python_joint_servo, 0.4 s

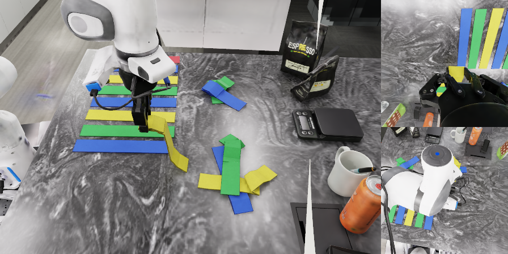R joints -18 -14 -3 -124 -1 110 -12, 446 -178 167, -1 1 -100, 17 99 0, 50. Camera 472 -766 711, 11 71 -70, 99 -14 1
arm.servo_j([-0.320, -0.239, -0.056, -2.168, -0.010, 1.921, -0.217])
arm.gripper.move(0.050)

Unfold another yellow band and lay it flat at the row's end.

arm.servo_j([-0.337, -0.387, -0.078, -2.446, -0.031, 2.059, -0.266])
arm.gripper.move(0.010)
